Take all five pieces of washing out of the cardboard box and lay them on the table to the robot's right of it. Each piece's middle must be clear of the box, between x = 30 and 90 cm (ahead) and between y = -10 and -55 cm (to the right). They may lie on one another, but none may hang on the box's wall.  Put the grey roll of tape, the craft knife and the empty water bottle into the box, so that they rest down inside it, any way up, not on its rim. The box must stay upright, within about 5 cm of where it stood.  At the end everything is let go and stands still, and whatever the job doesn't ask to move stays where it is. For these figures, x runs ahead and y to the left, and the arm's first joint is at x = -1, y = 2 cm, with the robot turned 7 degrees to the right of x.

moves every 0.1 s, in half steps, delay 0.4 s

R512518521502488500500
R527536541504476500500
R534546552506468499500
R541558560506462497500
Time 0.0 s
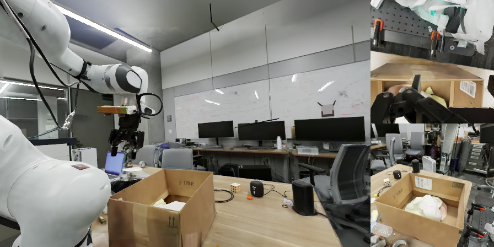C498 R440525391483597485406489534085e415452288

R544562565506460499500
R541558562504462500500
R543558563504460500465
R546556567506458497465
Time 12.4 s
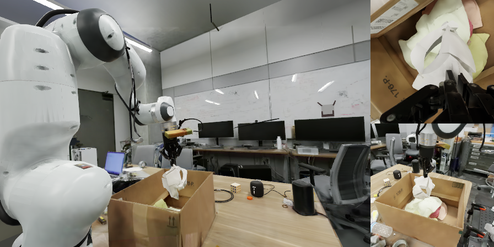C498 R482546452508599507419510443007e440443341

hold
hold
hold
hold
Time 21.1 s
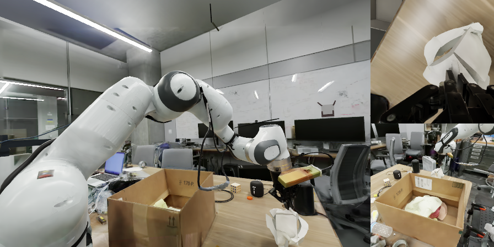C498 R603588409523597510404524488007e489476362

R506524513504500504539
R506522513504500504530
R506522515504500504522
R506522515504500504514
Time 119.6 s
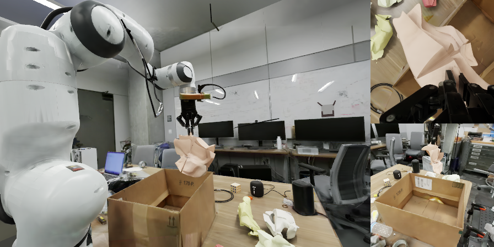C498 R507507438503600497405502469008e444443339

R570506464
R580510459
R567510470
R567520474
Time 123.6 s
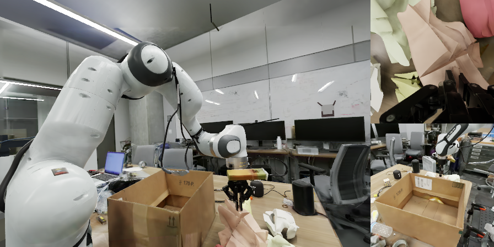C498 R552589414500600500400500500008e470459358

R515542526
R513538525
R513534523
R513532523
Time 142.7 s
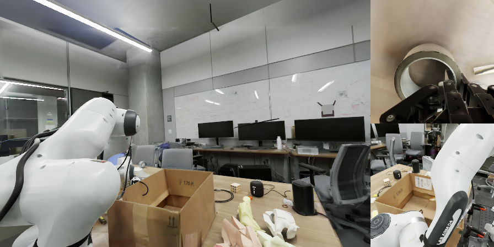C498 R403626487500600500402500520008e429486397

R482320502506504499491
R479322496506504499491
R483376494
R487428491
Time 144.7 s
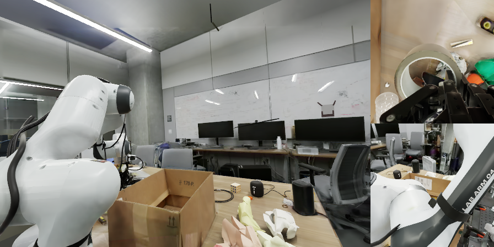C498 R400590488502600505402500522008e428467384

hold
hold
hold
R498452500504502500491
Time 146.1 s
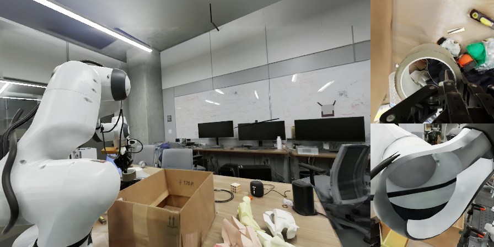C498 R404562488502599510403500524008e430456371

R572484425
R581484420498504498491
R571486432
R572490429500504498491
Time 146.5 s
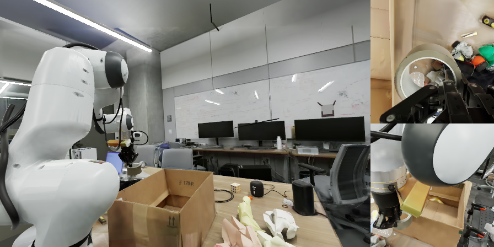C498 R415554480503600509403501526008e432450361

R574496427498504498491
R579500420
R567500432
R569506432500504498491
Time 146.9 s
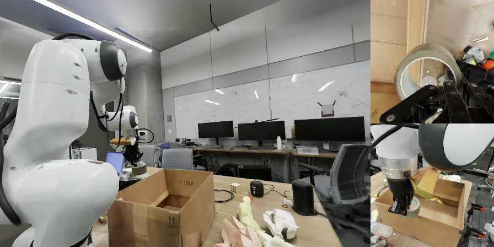C498 R424552472504600507404502528008e434447354

R568514430500506498491
R574522427
R561518439
R562526443504504500492
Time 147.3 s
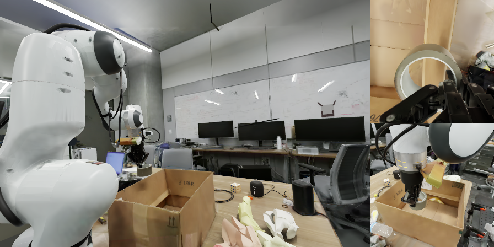C498 R434552465504600504404503529008e435445349

R560534445506506499492
R566544442506508501491
R555538451506506501492
R553544452506506501492
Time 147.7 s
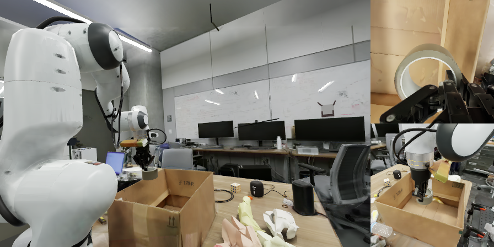C498 R443556457505600501405504531008e436444345

R551550454506506501492
R553560452506506501492
R544550459506506499492
R542558463506506499492
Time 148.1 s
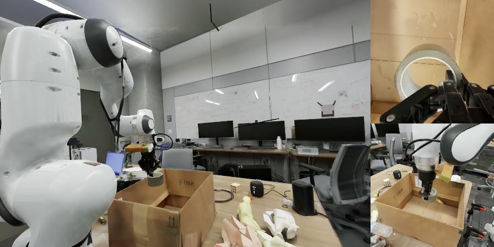C498 R452562451504600500406504533008e437443343

R541566467506506499492
R544578465504506500492
R537566472504506500492
R539570471504506502492
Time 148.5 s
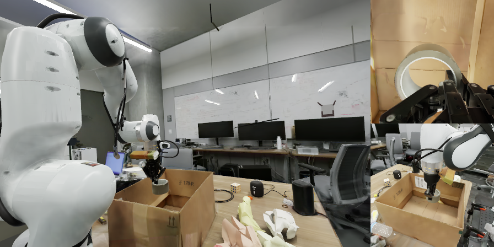C498 R458569445503600500407503536008e438444344

R541572471504506502492
R545580469504508502492
R539564473504506500492
R539568471504506500492
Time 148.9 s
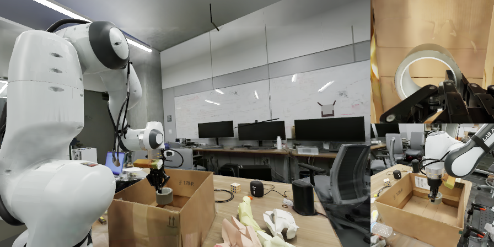C498 R463579441502600499408502539008e440445347

R539570471504506500492
R543578467504506502492
R537564472504506500492
R533570476504504500492
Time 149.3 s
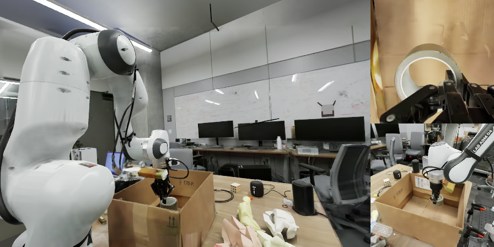C498 R469589437501600499409501541008e443447353

R528576479504504500492
R526582481504504500492
R522572483504504500492
R517566490
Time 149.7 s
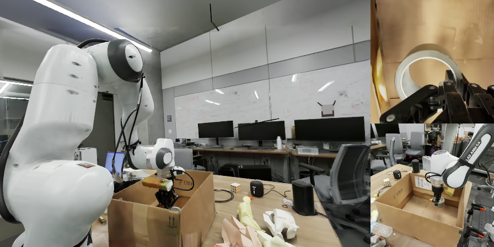C498 R474600433500600498410501544008e447450359

R512556497
R508548503506500497492
R505542506506500497492
R505536507506500497492
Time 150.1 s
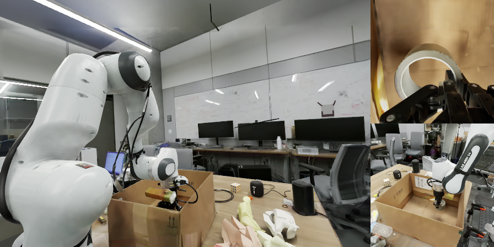C498 R477611430499600498411500545008e450455366

R505530507
R505524507
R505520506
R503520506
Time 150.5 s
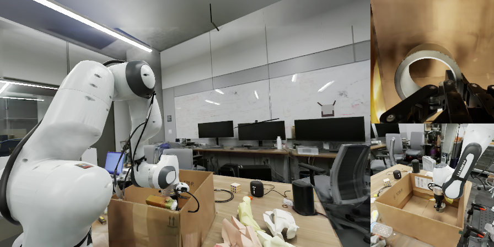C498 R477618429499600498411501546008e453459371

R502518504
R502514504
R504508504
R504504504
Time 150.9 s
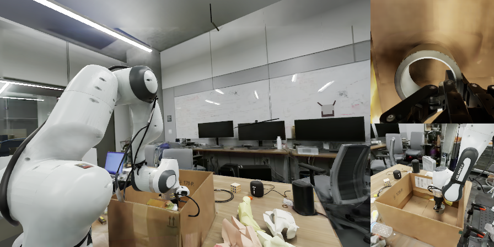C498 R477622430500600498411501545008e454461374

R504500504
R504498504
R504498504
hold
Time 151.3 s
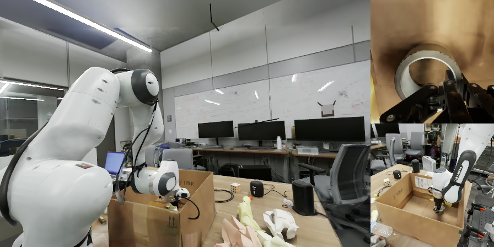C498 R477624430500600498411501545008e454463376

hold
R497500494
R495500494
R495498494
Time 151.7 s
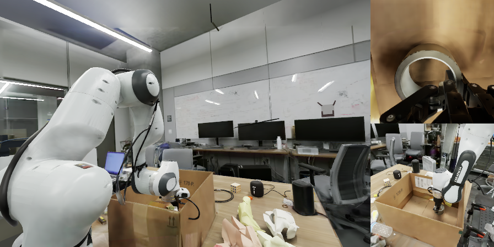C498 R478624431500600499411501546008e455463376

R495498494
R495498494
R495498494
R495496494498500502527
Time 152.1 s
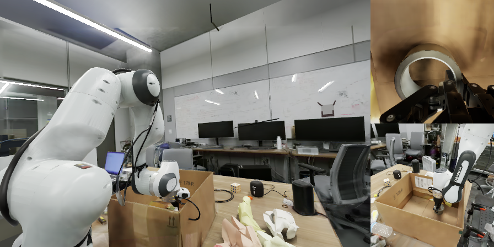C498 R478624431500600500411500546008e455463376

R495494494498500502527
R497494494498500502526
R502492498500500500518
R504492502500500500510
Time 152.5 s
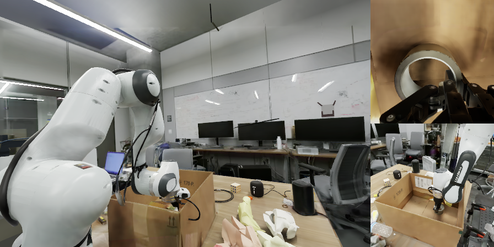C498 R478624431501600501411500546008e455463376

R506490503
R507490505
R507490505
R504492504
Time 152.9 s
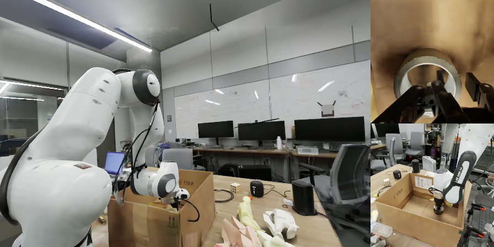C498 R477625430500600500411500546034e455463376

R502496502
hold
hold
hold
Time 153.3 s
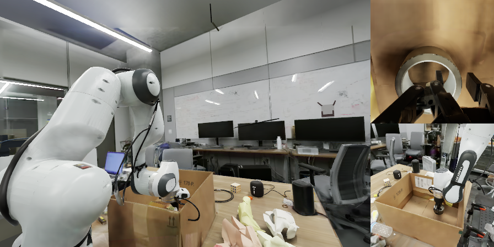C498 R478624430500600501411500546035e455463375

hold
hold
hold
hold
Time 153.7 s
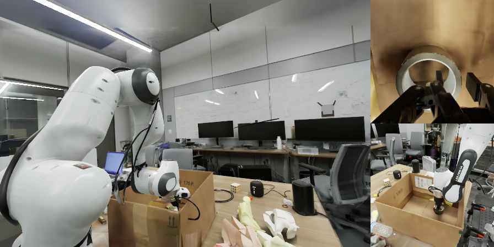C498 R478623430500600500411500546035e455462375

R500454502
R498406504
R481364512500488500500
R466338518502476498500
R442334521502464498500
R426342519502456498500
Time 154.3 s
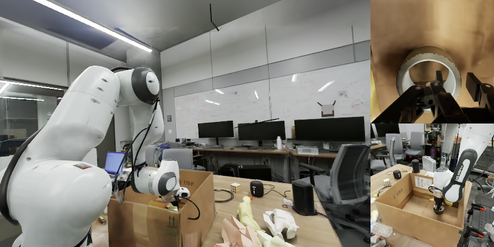C498 R478622430499600500411500546035e454461373

R418354519502450498515
R418362519502448496515
R418368525502446496513
R419372531500446496505
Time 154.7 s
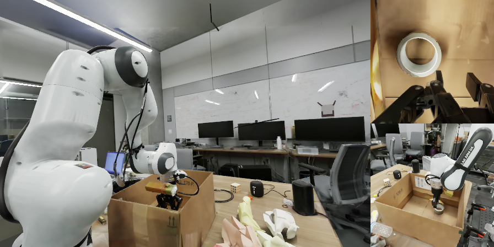C498 R474600435499600500406499535035e448451360

R410382544500446496500
R403392553502448496500
R406420557502456496500
R412446554502464496500
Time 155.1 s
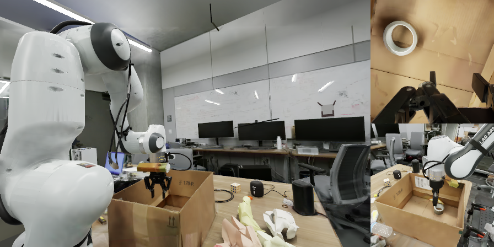C498 R461579439498600500400498510050e440445346

R420464553500470498500
R444482543500478498500
R445494547500480498500
R438504553502480498500
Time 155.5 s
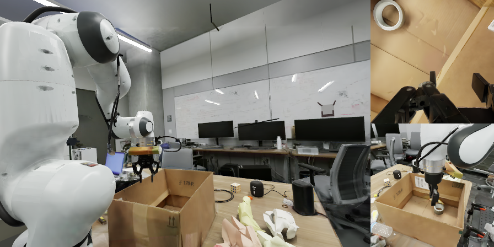C498 R446563445499600500401499485050e436443340

R424510559502478496500
R438514553500482496500
R434522556500480496500
R434528558500480496500
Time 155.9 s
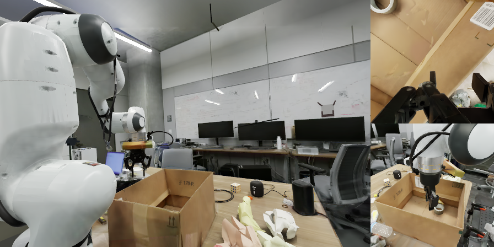C498 R435557450499600501404499473050e434443340

R425532563502478496500
R438530555502482498500
R434536558502482498500
R435542562502482498500
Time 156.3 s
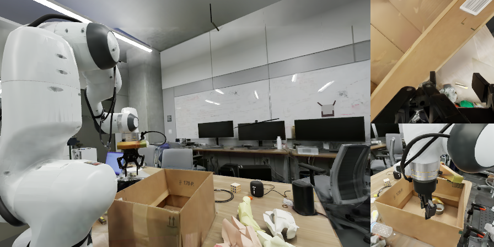C498 R425558455500600501407500463050e433444345

R425548567504478498500
R436544560504482498500
R433552562504484500500
R433558564504486500500
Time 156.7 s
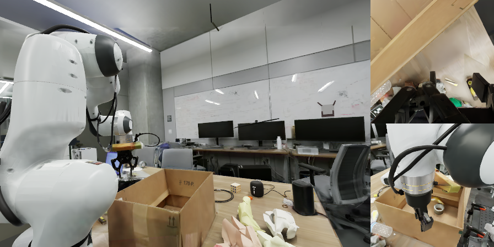C498 R415560459500600501411501454050e432446351

R425564567504486500500
R437556562504488500500
R435564562504490500500
R433568562504492500500
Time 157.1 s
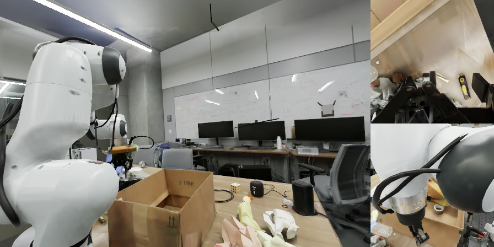C498 R405564464501600500416501446050e431449359

R427576565504492502500
R436568558504494502500
R436574558504496502500
R436580558504496500500
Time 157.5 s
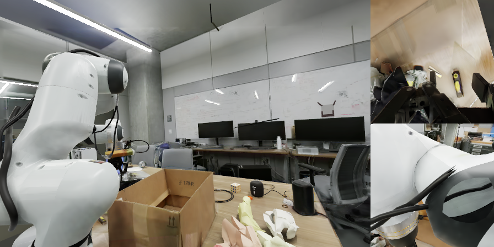C498 R397570469501600500421501439050e430453367

R430586558504494500500
R440576553504496500500
R440582553504496502500
R438584555504494502500
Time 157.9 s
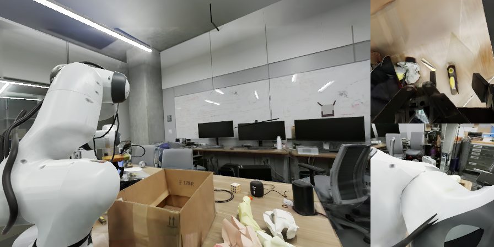C498 R389578473501600499424500435050e428459375

R428590557504492502500
R437580549504494500500
R439588549504494500500
R500500500500500500500
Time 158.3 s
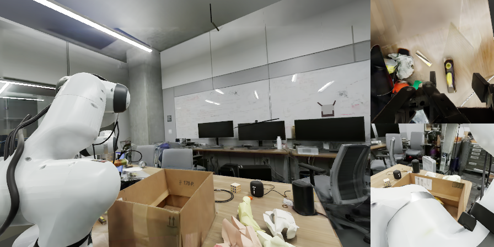C498 R382586478500600498427499432050e425465382

R500500500
R513494492
R509496495
R503504492
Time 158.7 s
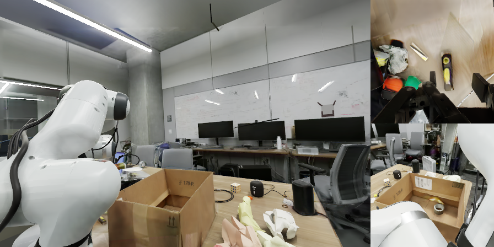C498 R377592481500600498429498430050e423471386

R499510490
R497514488
R497514488
R497512490
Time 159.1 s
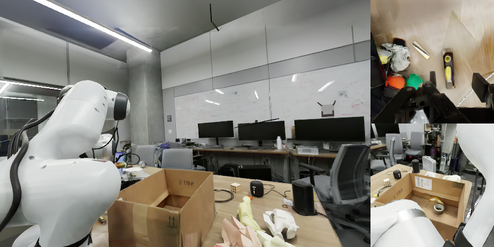C498 R378590482500600498429499430050e423471387

R498508496
R496504500
R496502504
R496500504
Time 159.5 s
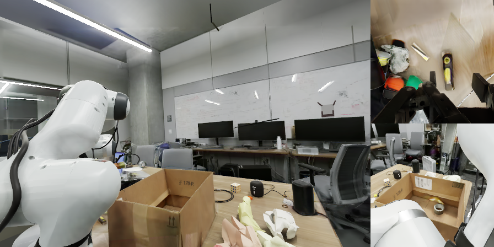C498 R378591480500600497429498430050e423471386

R498500504
hold
hold
hold
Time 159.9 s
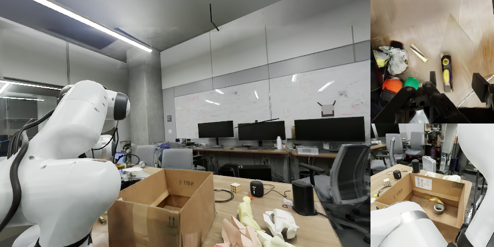C498 R377592480500600497429498429050e423471386

hold
R496530504509498507500
R491560509516496516500
R491572507518496518500
R485586506521492522500
R477588511521490522500
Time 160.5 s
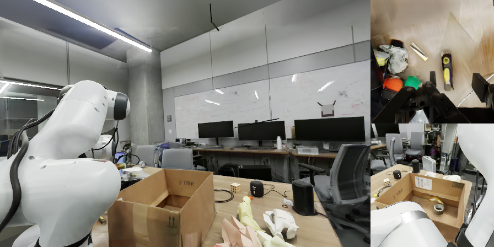C498 R377592481499600499429499430050e424471387

R471582511521490522500
R471574511514490515500
R471562513509492509500
R474550515505492506500
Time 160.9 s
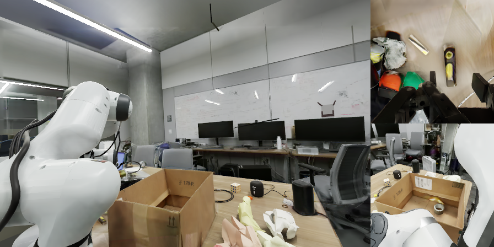C498 R376601482491599509429500430050e426472388

R476540517504492504500
R478536519504492502500
R478532521502492500500
R478532523502492500500
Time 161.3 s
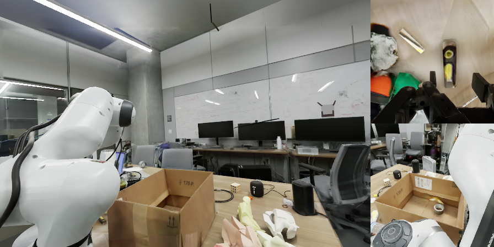C498 R373611482483597516430499429050e427477392

R478530523502492500500
R480532522504494500500
R482530522504494498500
R486526520504494498500
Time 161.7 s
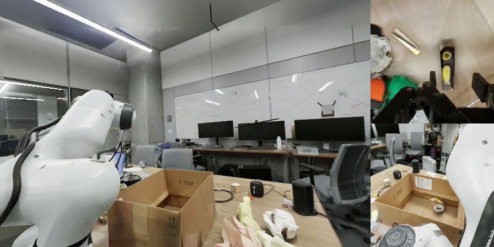C498 R371614482481597516430498428050e427479393

R488522521502494498500
R492518521502494496500
R494516521502494496500
R496516519502494496500
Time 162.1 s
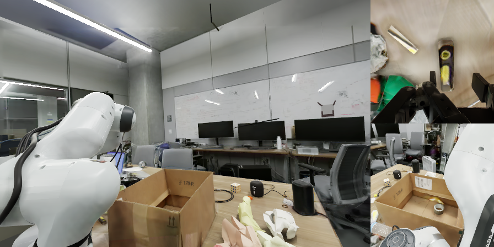C498 R369616482480596517430498428050e426481394

R496516517502494496500
R495516513502494496500
R497512508502494496500
R500508504
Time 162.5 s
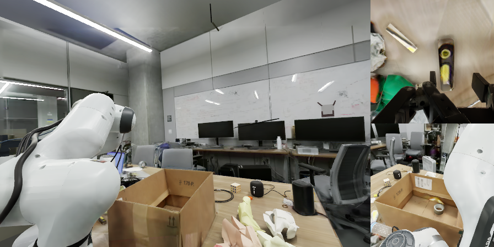C498 R369617483479596517430498428050e426482395

hold
R504498500
R504496498
R502496498
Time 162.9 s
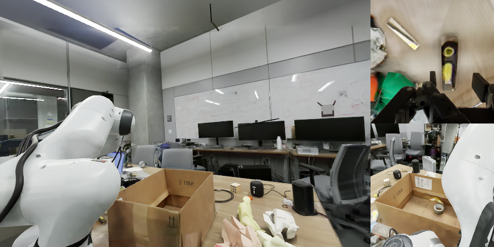C498 R368619485480596518432500426050e424484396

R502496496
R502496496
R502496496
R502496496
